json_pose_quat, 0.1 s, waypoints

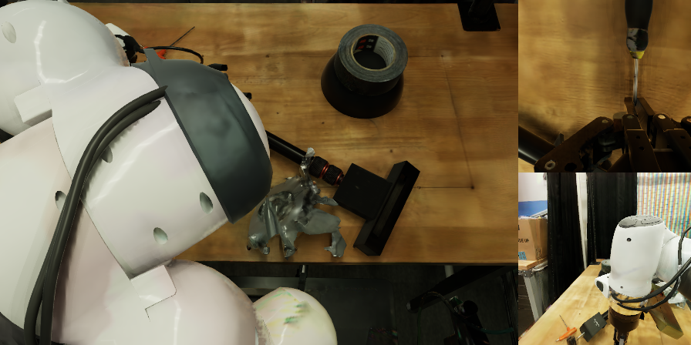R 457 262 26, 12 -10 -99, -13 98 -12, 4. Camera 3 -22 817, 41 3 -91, 7 -100 0
{"arm": {"position": [0.457, 0.262, 0.026], "rotation": [0.057, -0.068, 0.995, -0.054], "gripper": 0.004}}

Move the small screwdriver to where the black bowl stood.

{"arm": {"position": [0.462, 0.263, 0.018], "rotation": [0.065, -0.061, 0.995, -0.050], "gripper": 0.022}}
